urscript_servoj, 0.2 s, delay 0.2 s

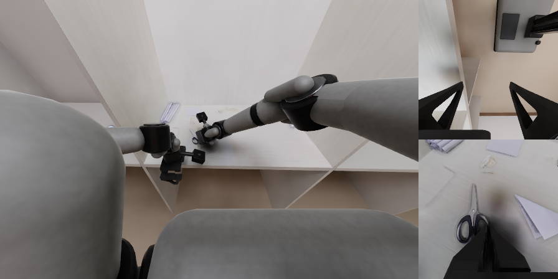R joints -76 -7 -113 -56 122 -1 18, 575 91 15, 60 30 -74, 45 -89 0, 6. L joints -53 73 -75 -141 -6 58 -57, 341 182 58, -2 0 -100, -100 -2 2, 89. Torso joints 520. Base. Camera 66 59 512, 70 0 -71, 0 -100 0
servoj([-1.3185, -0.1186, -1.9683, -0.9707, 2.1229, -0.0090, 0.3208]) # right
rq_move(239) # right
servoj([-0.9335, 1.2716, -1.3075, -2.4611, -0.1028, 1.0207, -1.0021]) # left
rq_move(2) # left
set_torso([0.520])
set_base([0.000, 0.000, 0.0000])

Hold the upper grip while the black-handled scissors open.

servoj([-1.4123, -0.0156, -2.0109, -1.1152, 2.0920, -0.0230, 0.2340]) # right
rq_move(255) # right
servoj([-0.9119, 1.2027, -1.1989, -2.3786, -0.0392, 0.8936, -1.0476]) # left
rq_move(61) # left
set_base([0.000, 0.000, 0.0025])
